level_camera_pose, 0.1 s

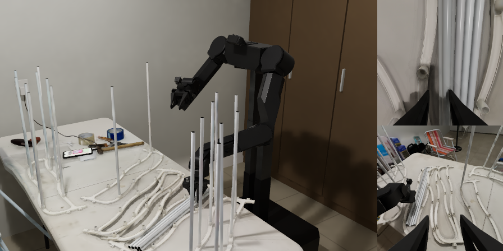R -60 560 1792, -37 47 -80, -90 5 44, 42. L 30 885 1491, -10 98 -19, -85 2 53, 27. Camera 921, 0 34 94, 100 0 0
R485640698463547420410505544042 L507721623490598481415502553027

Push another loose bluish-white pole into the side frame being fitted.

R484639698462545420411504545042 L506720623488598481416500554028
